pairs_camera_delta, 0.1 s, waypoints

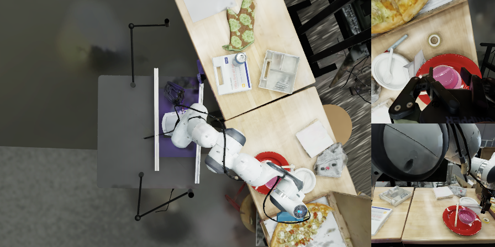R 529 408 1886, -1 0 100, -100 2 -1, 64. Camera 1988, 3 1 -100

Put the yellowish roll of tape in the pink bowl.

position x=+28 y=+54 z=+23 rotation rx=+0.7 ry=-1.1 rz=+0.6 grip=-1
